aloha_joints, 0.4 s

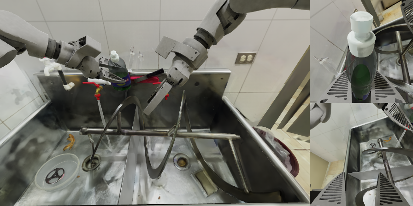R joints 70 -47 -103 -106 88 -54 50, 398 47 580, -20 62 -76, 96 -5 -29, 92. L joints 19 73 5 -119 -27 30 -61, 591 180 612, 56 -61 -56, -80 -20 -57, 59. Base. Camera 52 28 838, 81 0 -58, -1 -100 -1
[0.334, 1.270, 0.095, -2.082, -0.467, 0.531, -1.064, 0.49, 1.217, -0.818, -1.803, -1.855, 1.531, -0.937, 0.881, 0.76, 0.000, 0.000, 0.000]

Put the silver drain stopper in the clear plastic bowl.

[0.334, 1.270, 0.095, -2.082, -0.467, 0.531, -1.064, 0.15, 0.840, -1.161, -1.750, -1.941, 1.714, -1.100, 1.057, 0.78, 0.000, 0.000, 0.000]
